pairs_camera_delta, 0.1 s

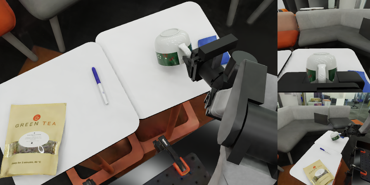R 145 -101 734, -44 -69 57, 89 -40 21, 15. Camera 750, 1 -37 -93

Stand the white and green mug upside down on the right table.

position x=+10 y=+33 z=+18 rotation rx=-4.3 ry=+1.3 rz=-0.4 grip=-4
